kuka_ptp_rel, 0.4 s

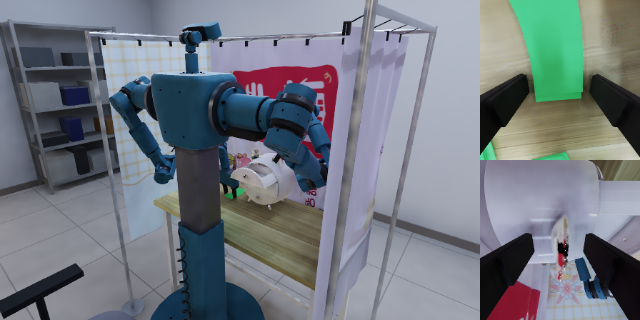R joints 146 -94 49 87 58 -101 -26, 463 -79 270, 0 53 -85, -100 0 0, 57. L joints 65 94 -39 -86 -11 98 -43, 395 188 20, 17 -3 -98, -18 -98 0, 71. Camera -692 -782 750, 72 60 -34, 64 -77 0

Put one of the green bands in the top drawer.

R: GRIP(57.1)
L: PTP_REL {A1 0.07, A2 0.03, A3 0.11, A4 0.42, A5 0.06, A6 -0.44, A7 -0.02}
L: GRIP(71.9)
